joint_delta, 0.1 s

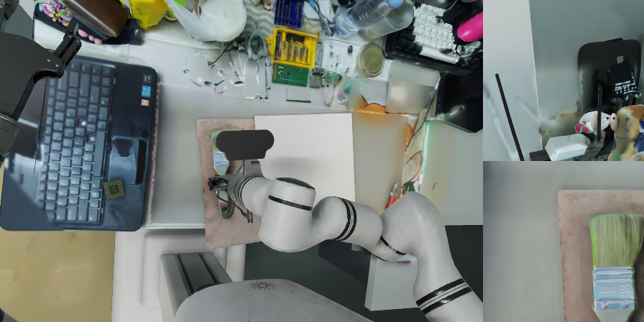R joints 62 129 -127 -78 -140 -99 251, 213 16 22, 0 -1 -100, 15 -99 1, 17. L joints 9 -121 54 104 103 61 -118, 431 328 234, 93 -25 -26, -27 -96 -4, 63. Camera 288 210 712, -5 -32 -95, 7 -95 32

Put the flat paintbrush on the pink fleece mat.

R523477461509545539526483
